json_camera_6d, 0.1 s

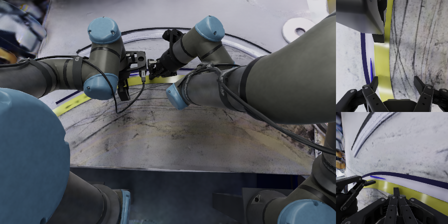R -62 -136 822, -59 29 75, 80 16 57, 0. L -155 -89 815, 3 36 93, 12 92 -37, 87. Camera 752, -2 -33 -95
{"right": {"position": [-0.062, -0.136, 0.822], "rotation": [-0.046, -0.943, 0.329, 0.803, 0.161, 0.574], "gripper": 0.000}, "left": {"position": [-0.155, -0.089, 0.815], "rotation": [0.992, -0.122, 0.018, 0.120, 0.923, -0.365], "gripper": 0.087}}

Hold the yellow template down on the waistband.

{"right": {"position": [-0.062, -0.136, 0.823], "rotation": [-0.048, -0.943, 0.330, 0.802, 0.161, 0.575], "gripper": 0.000}, "left": {"position": [-0.154, -0.087, 0.818], "rotation": [0.992, -0.122, 0.018, 0.120, 0.922, -0.368], "gripper": 0.087}}
